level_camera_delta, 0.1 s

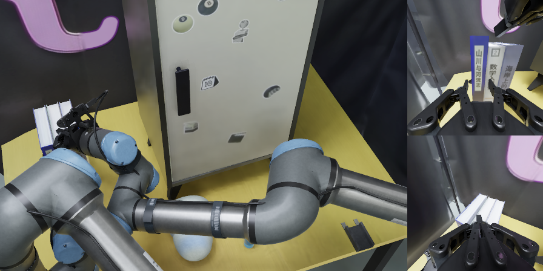R -399 1027 849, -68 47 56, 63 0 77, 0. L -430 1147 802, -33 22 92, 94 0 34, 54. Camera 1307, 0 77 63, 100 0 0

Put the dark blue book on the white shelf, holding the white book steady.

R500506500500500500500 L498500504500500500496
